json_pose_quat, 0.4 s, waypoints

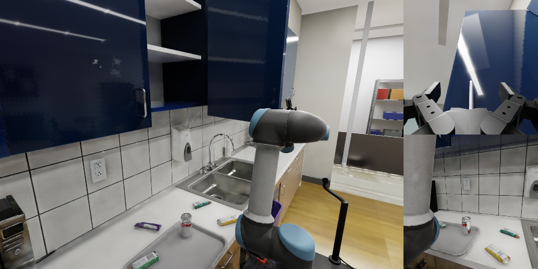R 172 -275 679, 10 46 88, 97 -23 1, 85. Camera -75 666 727, 56 -80 -23, -82 -57 0
{"arm": {"position": [0.172, -0.275, 0.679], "rotation": [0.601, -0.188, -0.155, -0.761], "gripper": 0.085}}

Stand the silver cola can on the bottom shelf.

{"arm": {"position": [0.204, -0.314, 0.673], "rotation": [0.534, -0.042, 0.002, -0.845]}}
